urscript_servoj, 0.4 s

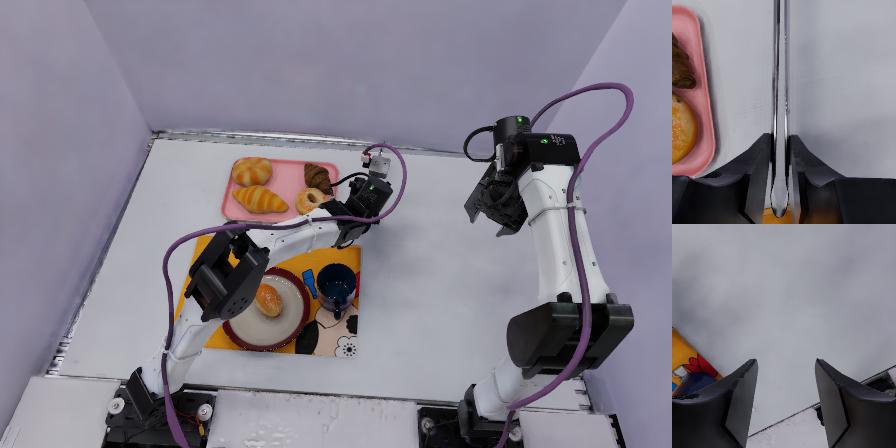R joints 2 99 109 -82 13 33, 338 -316 248, 32 -22 -92, -55 -83 1, 46. L joints -46 136 109 -10 -28 -20, 483 -89 90, 84 -17 -52, -20 -98 -1, 15. Camera -115 -25 879, 56 1 -83, 6 -100 3
servoj([0.0345, 1.7232, 1.9002, -1.4319, 0.2317, 0.5788]) # right
rq_move(120) # right
servoj([-0.8111, 2.3783, 1.9059, -0.1730, -0.4971, -0.3458]) # left
rq_move(212) # left

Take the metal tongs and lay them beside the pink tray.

servoj([-0.7911, 2.5017, 1.8958, -0.0223, -0.4707, -0.3198]) # left
rq_move(255) # left
